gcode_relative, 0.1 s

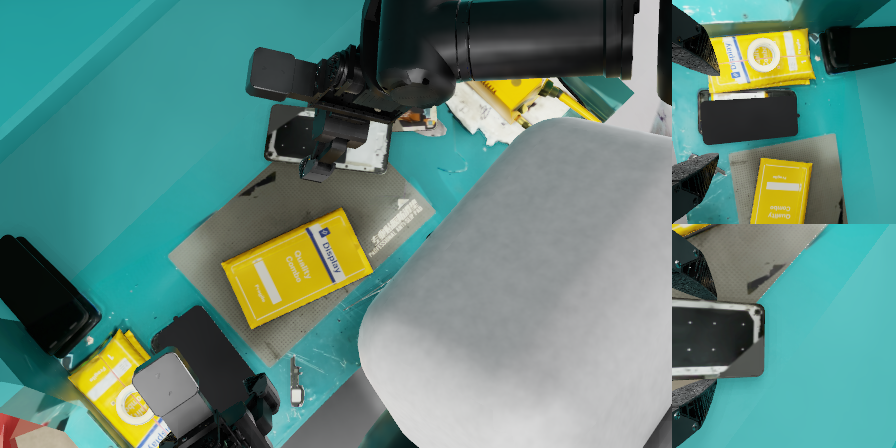R 407 -51 8, 19 27 -94, 76 -65 -4, 77. L 179 219 121, 35 0 -94, 0 -100 0, 77. Camera 136 86 1154, 13 -9 -99, -56 -83 0

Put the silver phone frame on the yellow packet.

T1 G91 G1 X-12.6 Y12.4 Z8.5 A0.1 B0.2 C2.9 S61.1
T2 G91 G1 X0.0 Y0.0 Z0.0 A0.0 B0.0 C0.0 S76.5
